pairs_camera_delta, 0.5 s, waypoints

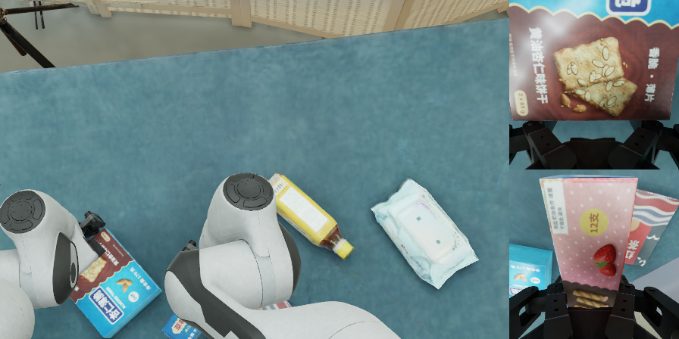R -74 205 1186, -20 54 82, 83 54 -16, 45. L -345 156 1331, 0 28 96, -73 66 -19, 85. Camera 1341, 0 -28 -96

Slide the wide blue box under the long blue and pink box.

R: grip=-40 | L: position x=+54 y=+70 z=-21 rotation rx=+0.5 ry=-3.1 rz=-11.0
